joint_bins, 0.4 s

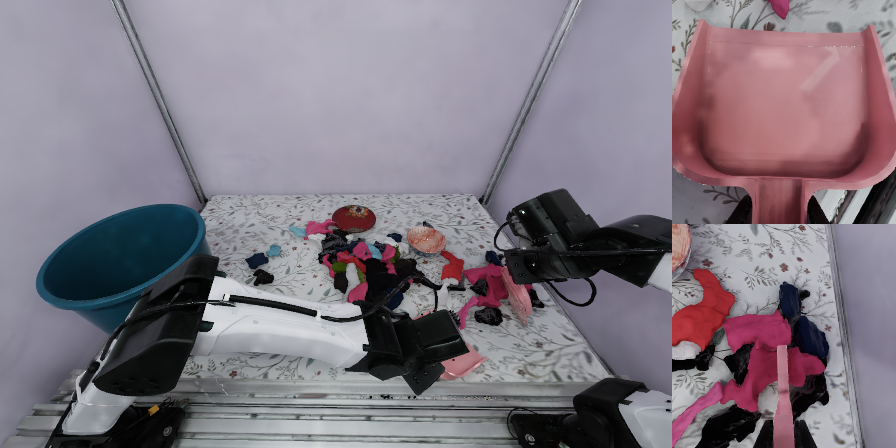R joints 21 61 47 -48 28 11, 261 -378 168, 58 -28 -77, -5 -95 31, 8. L joints -81 134 103 -29 -13 -21, 121 -152 47, 31 -46 -83, -84 -54 -1, 26. Camera -92 8 579, 77 2 -64, 2 -100 -1

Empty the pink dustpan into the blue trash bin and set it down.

118 119 123 133 113 107 0 129 129 129 128 128 129 0
